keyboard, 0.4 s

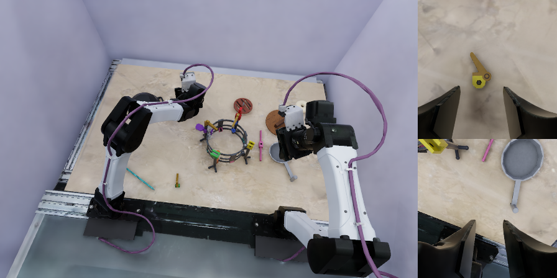R 274 660 305, -14 91 40, 94 0 33, 35. L -75 809 636, -15 50 85, 98 0 17, 57. Camera 864, 2 88 47, 100 -2 0

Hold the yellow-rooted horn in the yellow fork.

R> a1 r1 L> a3 f17 w13 x1
